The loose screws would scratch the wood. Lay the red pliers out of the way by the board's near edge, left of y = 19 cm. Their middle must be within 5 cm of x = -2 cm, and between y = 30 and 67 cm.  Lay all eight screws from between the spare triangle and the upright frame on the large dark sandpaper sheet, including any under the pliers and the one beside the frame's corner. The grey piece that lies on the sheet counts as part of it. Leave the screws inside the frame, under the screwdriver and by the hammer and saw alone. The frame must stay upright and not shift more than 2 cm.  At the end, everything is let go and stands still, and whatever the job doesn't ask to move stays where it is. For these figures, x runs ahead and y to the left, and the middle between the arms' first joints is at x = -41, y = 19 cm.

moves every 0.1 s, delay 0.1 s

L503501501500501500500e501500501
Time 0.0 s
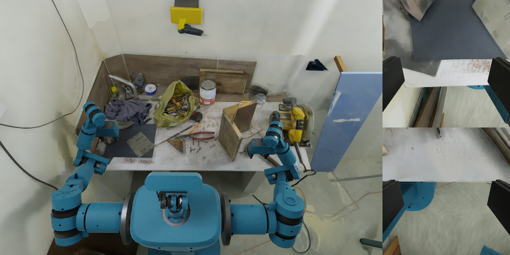C559 R593796383498600499600502500072e627780354 L387793404501600500600499497072e366776366

R499502498 L515502506500506498500e506499503
R499502498 L528505511500511496500e511498505
R500502499 L540507514499515494500e516497507
R500502499 L551509517499519493500e522496509
L561510519500522492500e526494511
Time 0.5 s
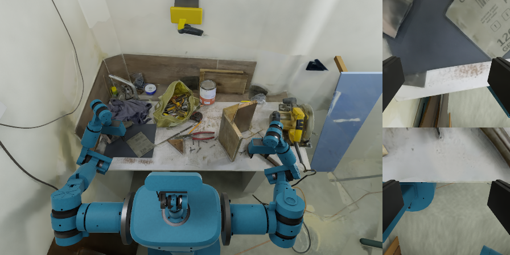C559 R593796383498600499600502500072e627780354 L399796409507600498598492479072e370775367

L569511519501524492500e530493511
L575512518502526491500e533491511
L580512516503527491500e536490511
L583512513504528491500e538488511
L584512511505528491500e539486510
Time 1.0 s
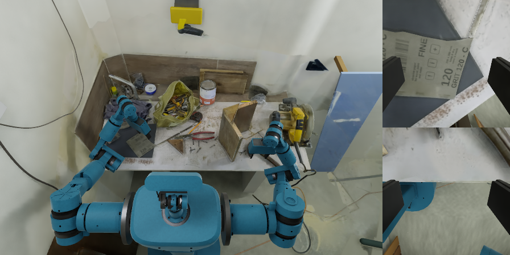C559 R593796383498600499600502500072e627780354 L442804421523597494570479432072e389770373

L582512508506527492500e540484508
L579512506508527493500e540483506
L574511504509526494500e539482505
L568510503509524495500e537482503
L562508502510522496500e535482501
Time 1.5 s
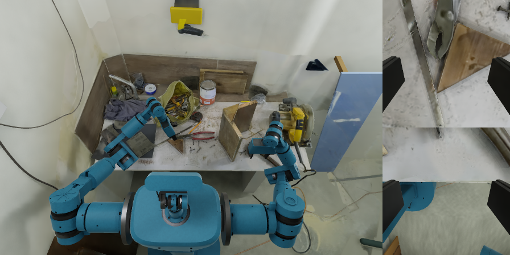C559 R593797383498600499600502500072e627780354 L481812425531595495526486405072e408763376

L556507501510520496500e532483500
L548506501509518497500e528484499
L539504502509515498500e525486498
L531502501508512498500e519489498
L523501500506509499500e514492498
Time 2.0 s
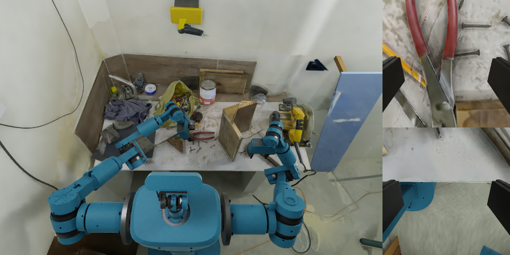C559 R593797383498600499600502500072e627780354 L503815427535594501496502400072e422755376

L514499500503505499500e509494499
L508498499e504497500
L504498498
L503499498
L503499499
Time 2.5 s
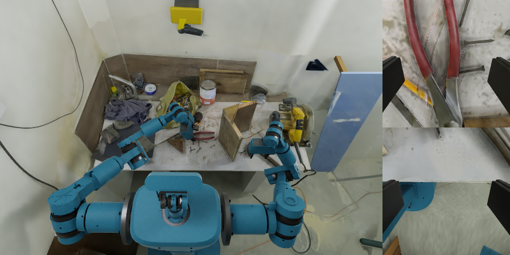C559 R593797383498600499600502500072e627780354 L507815427535593502492505400072e425754376

L502498499
L503498499
L503499498
L502499499
L502499499
L502500499500500500460
L502501498500500500460
L502501498500500500467
L502501498500500500482
L503501498500500500493
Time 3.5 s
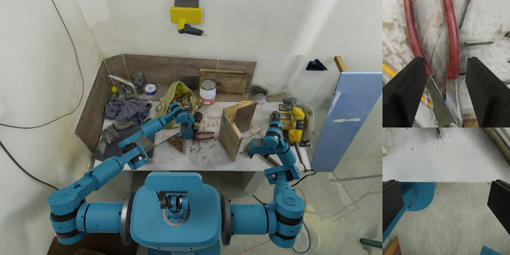C559 R593797383498600499600502500072e627780354 L507816427535594502492505400029e425754376

L502501498
L502501498
L502501499
L502501498
L502501498
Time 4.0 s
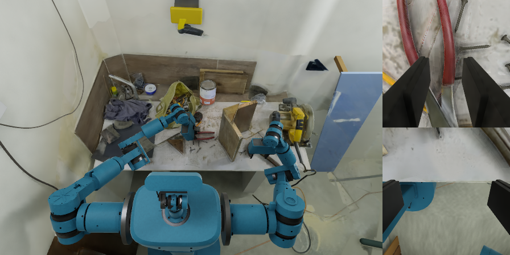C559 R593797383498600499600502500072e627780354 L508817426535594502491505400027e425754375

L502501499
L502501499
L502501498
L502500498
L502500499
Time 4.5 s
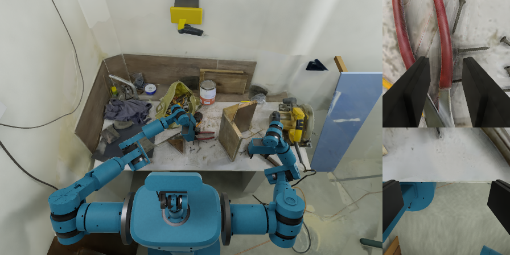C559 R593797383498600499600502500072e627780354 L509817425535594502491505400027e426755375

L502501499
L502501499
L502501498
L502501498
L502501498
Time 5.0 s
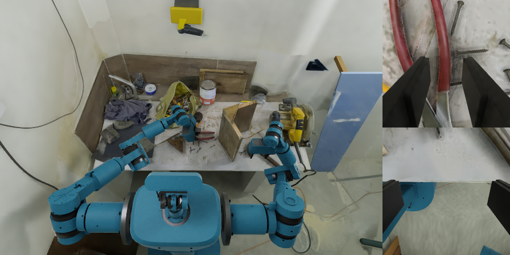C559 R593797383498600499600502500072e627780354 L509818424535594501491505400027e426755375

L502501499
L502501500
L501501500
L500502499
L500502499
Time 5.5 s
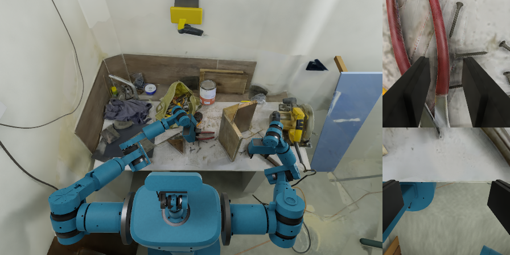C559 R593797383498600499600502500072e627780354 L510819424535594501491505400027e426756374

L501502500
L501502500
L500502500
L500502500
L501502500
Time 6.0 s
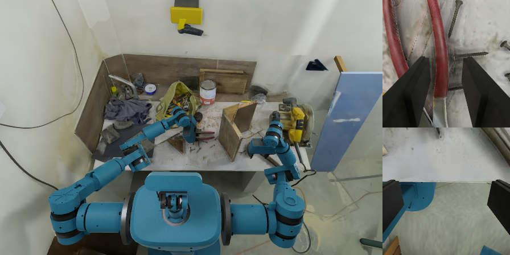C559 R593797383498600499600502500072e627780354 L510820424535593501492505400027e426756374

L501502500
L501502500
L500502500
L500502499
L501502500
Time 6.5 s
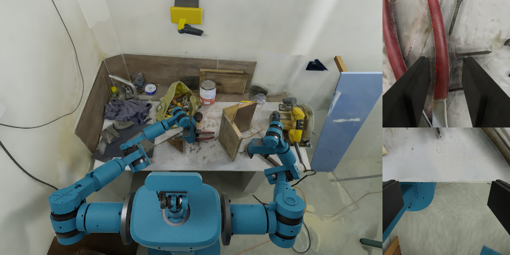C559 R593797383498600499600502500072e627780354 L510821424535594501491505400027e427757374

L501502500
L501502500
L501502500
L500502500
L500502500
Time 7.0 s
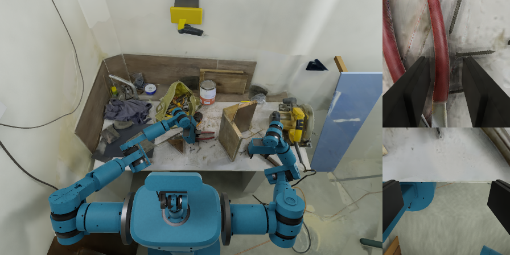C559 R593797383498600499600502500072e627780354 L510823424535594501492505400027e427757374

L501502500
L501502499
L500502499
L500502500
hold
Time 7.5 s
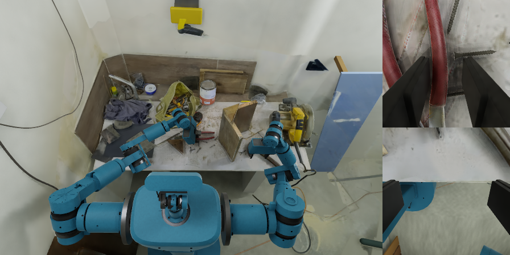C559 R593797383498600499600502500072e627780354 L510824424535593502491505400027e427758373

L501501500
L501502500
L500502500
L500502500
L501502500
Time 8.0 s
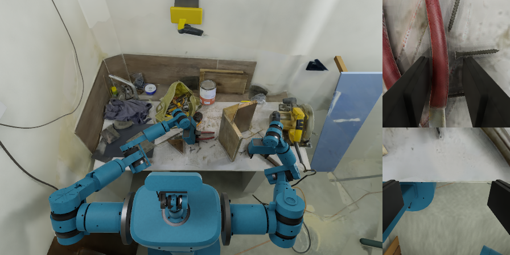C559 R593797383498600499600502500072e627780354 L510825424535593502492505400027e427758373

L501502500
L500500500
L500500500
L500500500
L500499499
L500498499
hold
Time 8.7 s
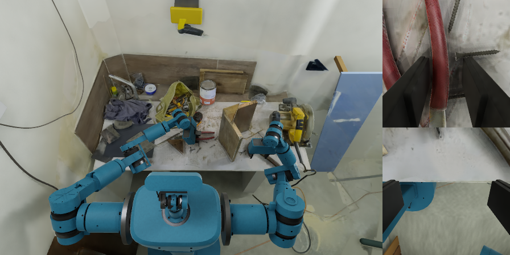C559 R593797383498600499600502500072e627780354 L510825424535593502491505401027e427758373

hold
hold
L500500500500499500493
L500501500500498500493
L500501500500499500477
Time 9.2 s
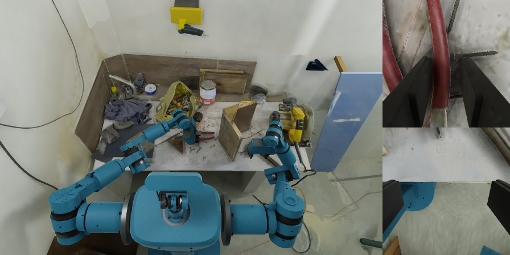C559 R593797383498600499600502500072e627780354 L510825424536593502492505400021e427759373

L500500500500500500479
L500500500500500500486
L500500500500500500486
L500500500500500500487
L501487501504500499490
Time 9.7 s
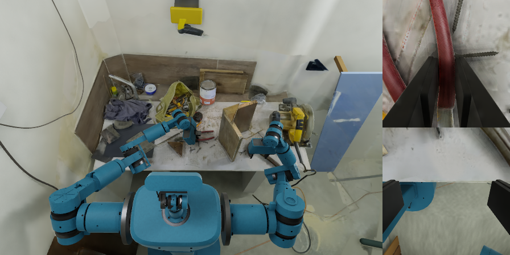C559 R593797383498600499600502500072e627780354 L510825424536593502493505400014e425760373

L501475502509500499490
L495467497509500499490
L491462492508500499490
L490460492508501500490
L490459491508501500490e490503501
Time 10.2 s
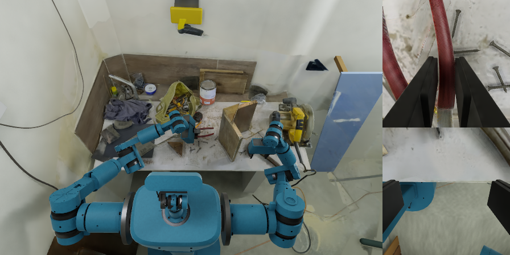C559 R593797383498600499600502500072e627780354 L507808421536592516493520402014e418762374

L494476496505500499490e496505499
L500495499
hold
hold
hold
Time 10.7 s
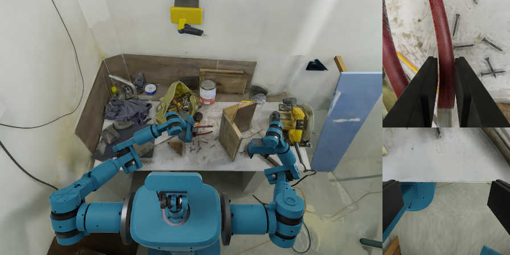C559 R593797383498600499600502500072e627780354 L506802420537591520493524403014e414764375

L496501498e497501500
L487504493499500501490e489506500
L475509486497501502490e478512500
L464513479497502502490e467517498
L455516472497502502490e458521496
L448518466496503503490e454522493
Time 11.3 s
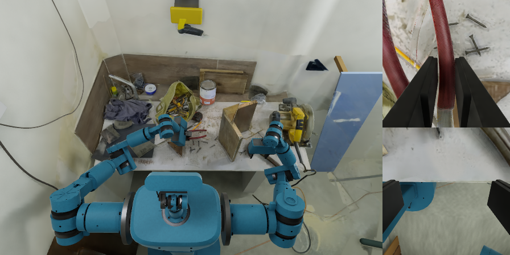C559 R593797383498600499600502500072e627780354 L491806411535592516490520403014e403769374

L445518462496503504490e453521491
L445516459496503504490e454518489
L448513460496504504490e457515488
L455510464497504504490e464511489
L465507471498503503490e472507491
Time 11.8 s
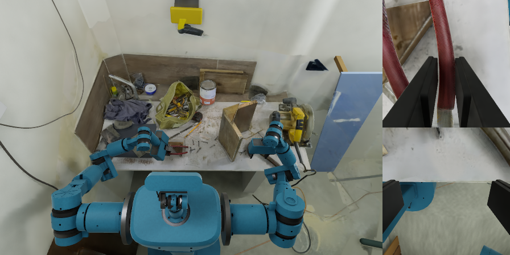C559 R593797383498600499600502500072e627780354 L464813390529596507482512402014e382778369

L479504483e483504494
L492502494e494501498
L498501499
hold
hold
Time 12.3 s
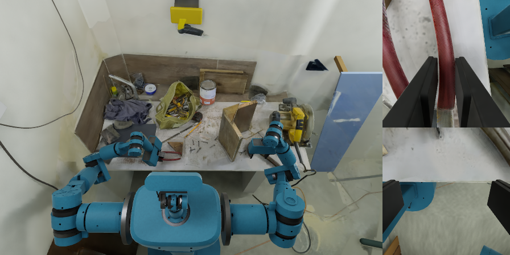C559 R593797383498600499600502500072e627780354 L458815386527596505481511402014e375781366

hold
L499505497499500501490
L497510495498500501490
L496513494498500501490e509522484
L495513494498500501490e513528480
L499512492497500499490
L497512494
L496513494498500501490e507518484
